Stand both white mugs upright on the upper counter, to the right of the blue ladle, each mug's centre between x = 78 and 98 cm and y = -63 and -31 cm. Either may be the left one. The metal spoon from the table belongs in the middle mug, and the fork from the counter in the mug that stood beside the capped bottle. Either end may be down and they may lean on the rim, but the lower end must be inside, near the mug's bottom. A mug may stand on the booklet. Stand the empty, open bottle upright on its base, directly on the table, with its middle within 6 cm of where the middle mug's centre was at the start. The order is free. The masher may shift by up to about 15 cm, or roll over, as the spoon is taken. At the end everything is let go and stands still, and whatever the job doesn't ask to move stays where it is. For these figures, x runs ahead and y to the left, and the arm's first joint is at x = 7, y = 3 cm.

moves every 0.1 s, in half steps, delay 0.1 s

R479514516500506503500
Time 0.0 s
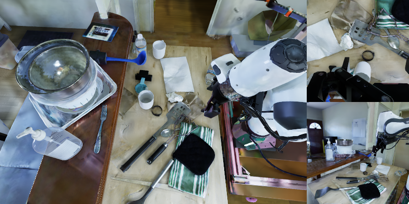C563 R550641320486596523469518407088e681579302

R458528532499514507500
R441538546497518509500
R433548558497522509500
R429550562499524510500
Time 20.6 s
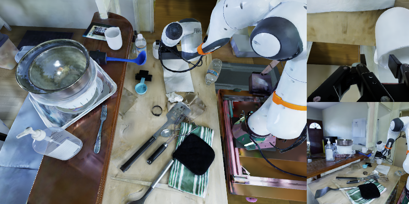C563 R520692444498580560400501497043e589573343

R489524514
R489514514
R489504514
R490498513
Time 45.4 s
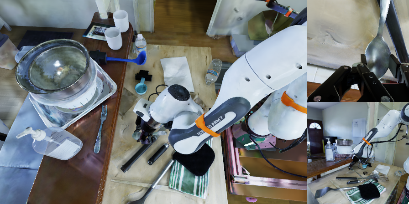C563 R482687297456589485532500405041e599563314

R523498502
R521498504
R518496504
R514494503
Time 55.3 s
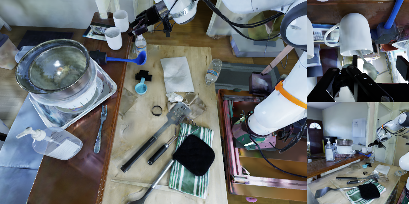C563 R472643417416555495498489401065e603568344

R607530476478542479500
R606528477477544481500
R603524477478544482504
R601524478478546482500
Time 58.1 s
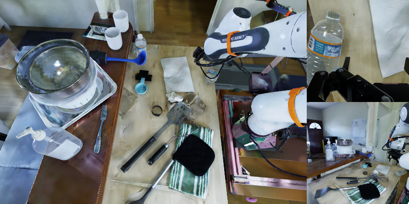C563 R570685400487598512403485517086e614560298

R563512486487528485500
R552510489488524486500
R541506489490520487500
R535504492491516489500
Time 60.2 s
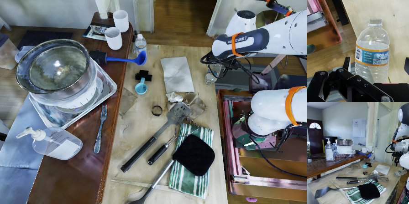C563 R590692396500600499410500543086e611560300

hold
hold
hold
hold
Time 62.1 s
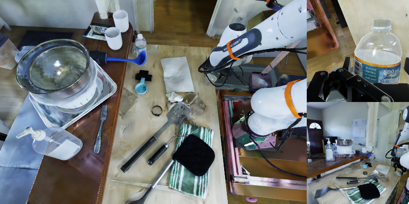C563 R589709397500600497410501543084e615559323

R501504501504502499460
R504504499503502500460
R506504497503500500460
R506504497503500500460
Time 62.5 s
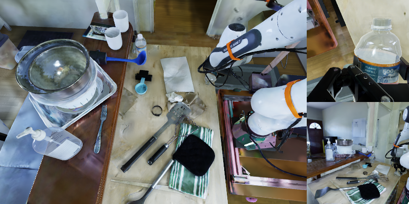C563 R589709398500600499410501544063e614559323

R504504496501500499460
R504504496500500500460
R504504496
R504504496
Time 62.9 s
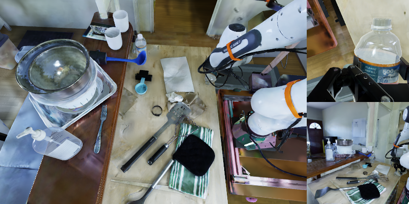C563 R589709398500600499410501544063e614559322

R504504496
R504504496
R504492496
R504480496
R504452496
R504426493
R503430494
R499442496
R496462493
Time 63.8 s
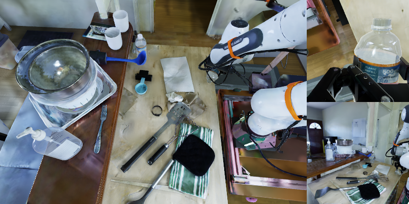C563 R590704398501600500411501545063e613559316

R493476490
R494484489
R496488493
R497490497
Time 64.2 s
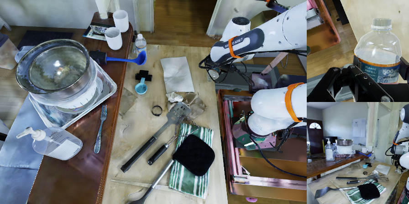C563 R590701398501600499410501544063e612559311

R499494499
hold
hold
hold
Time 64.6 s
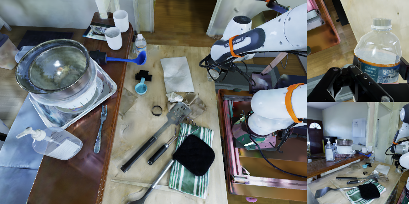C563 R590700397500600499410501544063e613559310

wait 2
R472492492494502506490
R445484483487502510490
R422476477485500513490
R412472476483500517490
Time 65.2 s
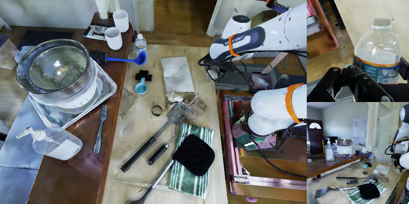C563 R586699395497600495410500544063e613559309

R408470475482500519490
R410472475480502517490
R413474475479502519490
R412476473478502517490
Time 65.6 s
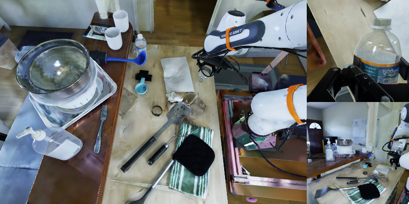C563 R572694390489598487410496544063e613559309

R412478473476502519490
R410480475473502519490
R410480475472504520490
R412480476472504520490
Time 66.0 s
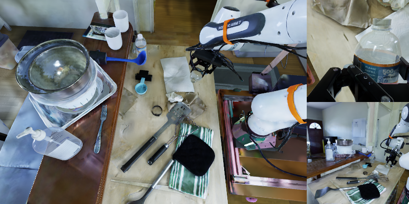C563 R559689385480595476411492545063e614559310

R410480475472504520490
R412478473471504519490
R415478473471504519490
R415478473468504519490
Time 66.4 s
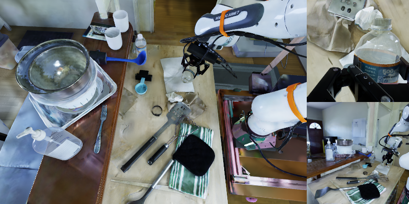C563 R546684379470588464412489547063e614559315

R413478472466506520490
R418480473468506519490
R416482472465506519490
R417482470464506520490
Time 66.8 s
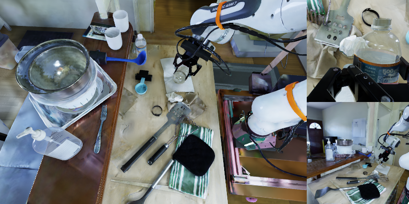C563 R533679373460578452414486550063e614559321

R437490481471504513490
R439494480469504515490
R433492477465506516490
R425492469459508519490
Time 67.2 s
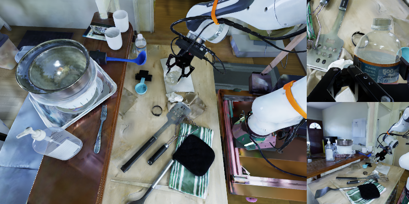C563 R523675367452566442416486552063e613560328

R420494467456508519490
R417500465454508519490
R415506465451508522490
R413514463448510522490
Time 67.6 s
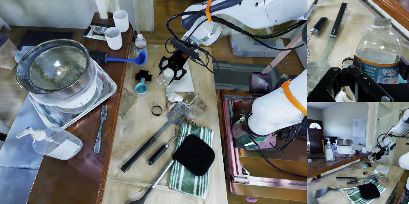C563 R511671361444548433419487558063e611563337

R413522463447510521490
R415534465447510521490
R420542467448510519490
R439540477459508513490
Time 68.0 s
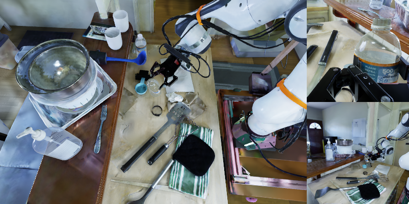C563 R499671354436523427424490564063e608569350

R450546485466506509490
R459546491472506506490
R463544492476506505490
R467542491477504503490
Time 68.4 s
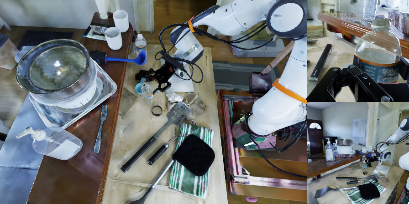C563 R492676351432507427426495567063e604578362

R474538489482504502490
R481538493484502499490
R490536496490502496490
R494536497491500494490
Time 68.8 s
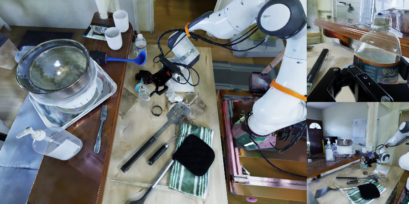C563 R489679350431500428428496569063e602584368

R497534497494500494490
R497536497496500493490
R499538496496500493490
R500536497496500493526
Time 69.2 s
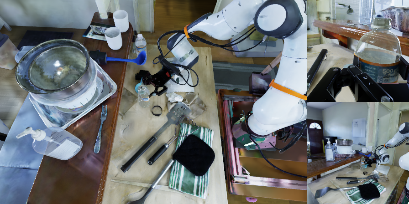C563 R488680350431498428428497569063e602586370

R501534496497500492526
R501532496497498492526
R503532497497498492518
R503530497497498492509
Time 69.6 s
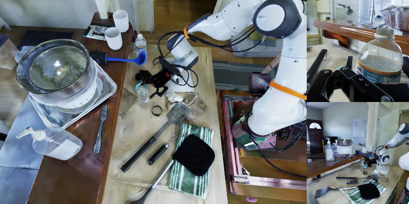C563 R488681350431498428428496569083e602587370

R503532497497498492500
R503528497497498492500
R501522496498498493500
R501514499500498494500
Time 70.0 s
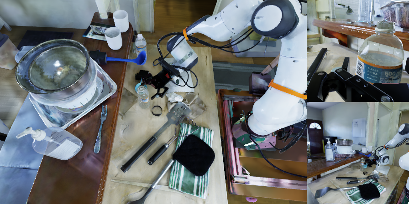C563 R488684350430498428428498570088e601588371

R501506499
hold
hold
hold
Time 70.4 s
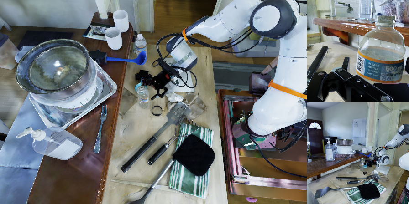C563 R488685350431499428428500569088e601589372

hold
hold
hold
hold
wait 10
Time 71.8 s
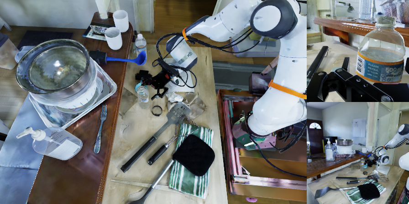C563 R488685350431500427427500569088e601589371

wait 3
R520490522
R539482543
R556474560
R567438546503492491500
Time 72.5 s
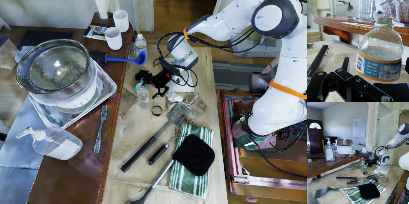C563 R490684352431501428428499569088e602587371

R570406523507484484500
R555388489517476480500
R540382464524472476500
R522394443532470475500
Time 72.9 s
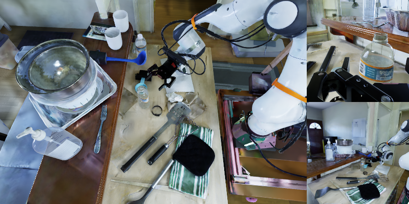C563 R498674357436507424424502565088e607579364

R509408431539470477500
R492430425542472479495
R480446425545474482495
R466466428548478485489
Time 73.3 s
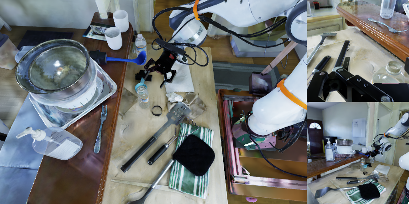C563 R497660348450529419415500553085e607567345

R455478434549480489492
R444484437549482492485
R438488440549484492491
R434490442548486494485
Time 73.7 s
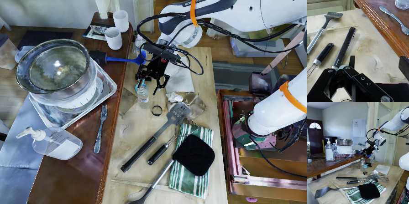C563 R491657337461554425410493543069e606562331

R430492443547488495492
R428494445547488495486
R427496446545488496492
R424498446545490496485
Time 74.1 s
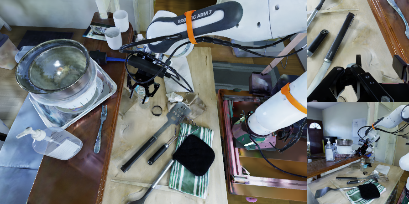C563 R482658327468574441407487534052e605561323

R423498445544490498491
R418502443542492496490
R416504441541492495500
R410510441538492495500
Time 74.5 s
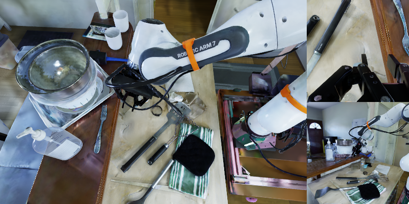C563 R473658318472589463405481526038e603562320

R407512441537492494500
R407516444537494494500
R406520448538496492500
R410524452535496489500
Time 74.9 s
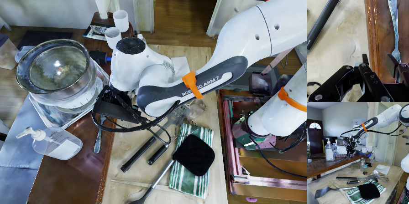C563 R463657308474596486404477517036e596564321

R422528460531498488500
R430528471527500487500
R448528491517500488500
R453528497514500488500
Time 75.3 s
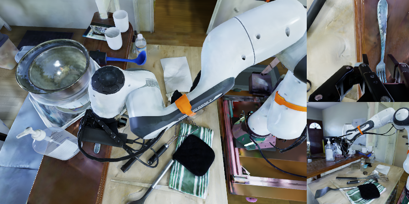C563 R454657299475597503404475511036e586569321

R460528501514500488500
R465530499514502488500
R467530496513502490500
R470530496511500488500
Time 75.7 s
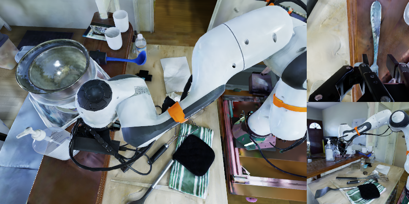C563 R450658297477597511404476510036e580573320

R473532499511500488500
R475532500511500488500
R475532500510500490500
R480532503507500490500
